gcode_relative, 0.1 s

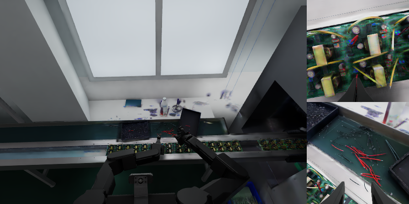R 534 -239 99, 69 48 -53, 57 -82 0, 33. L 450 -90 13, 31 -7 -95, -19 -98 1, 0. Camera -109 -54 1141, 70 -1 -72, -3 -100 -2

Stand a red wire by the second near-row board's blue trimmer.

T1 G91 G1 X0.2 Y1.5 Z0.3 A-1.6 B0.6 C1.9 S33.8
T2 G91 G1 X0.8 Y-0.2 Z0.7 A0.1 B-0.6 C-0.1 S15.1
